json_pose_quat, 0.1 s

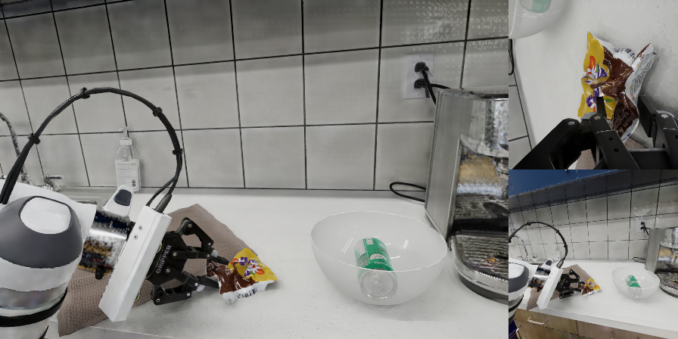R 429 -162 30, 53 -65 -55, -44 34 -83, 37. Camera -10 -343 333, 94 22 -26, 21 -98 -6
{"arm": {"position": [0.429, -0.162, 0.030], "rotation": [0.129, -0.346, 0.810, -0.456], "gripper": 0.037}}

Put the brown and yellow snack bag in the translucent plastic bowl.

{"arm": {"position": [0.429, -0.160, 0.041], "rotation": [0.128, -0.346, 0.812, -0.452], "gripper": 0.036}}
